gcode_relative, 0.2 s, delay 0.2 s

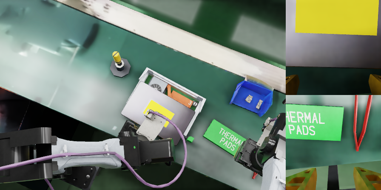R 218 -257 103, 0 0 -100, -10 -99 0, 40. L 174 36 34, 42 0 -91, -12 -99 -6, 80. Camera 57 -7 1064, 22 9 -97, 39 -92 0

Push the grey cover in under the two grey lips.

T1 G91 G1 X0.0 Y0.0 Z0.0 A0.0 B0.0 C0.0 S39.5
T2 G91 G1 X0.0 Y0.0 Z0.0 A0.0 B0.0 C0.0 S80.4
